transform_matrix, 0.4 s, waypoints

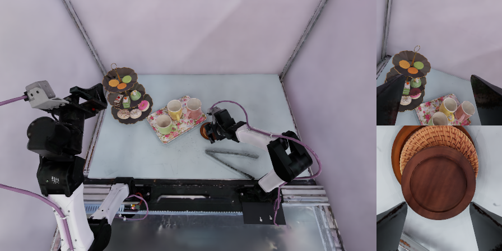R 300 -118 42, 51 27 -82, 47 -88 0, 78. L 194 324 522, 98 15 13, 9 -93 35, 84. Camera -176 9 951, 51 2 -86, 1 -100 -2
right matrix: 0.723 0.468 0.508 0.300 0.385 -0.884 0.267 -0.118 0.574 0.003 -0.819 0.042; gripper: 0.078
left matrix: -0.177 0.090 0.980 0.194 0.334 -0.931 0.146 0.324 0.926 0.353 0.135 0.522; gripper: 0.084

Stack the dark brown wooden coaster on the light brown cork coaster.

right matrix: 0.646 0.500 0.577 0.320 0.377 -0.866 0.329 -0.105 0.664 0.005 -0.748 0.054; gripper: 0.073
left matrix: -0.270 0.080 0.959 0.183 0.335 -0.926 0.171 0.330 0.903 0.368 0.224 0.547
